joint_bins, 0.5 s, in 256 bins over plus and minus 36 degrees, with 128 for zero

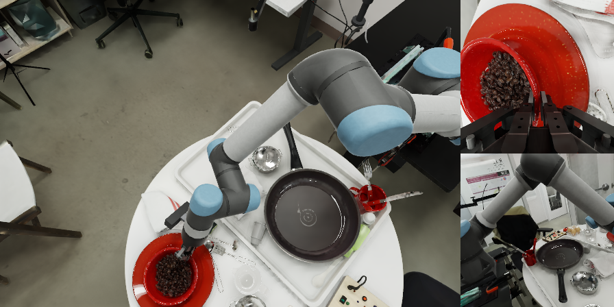R joints -203 -27 77 -163 -76 59, 822 -145 58, 44 7 -90, -88 -16 -44, 7. Camera 795 44 1017, -28 -33 -90, -74 67 -1

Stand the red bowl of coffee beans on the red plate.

128 130 128 126 128 128 0
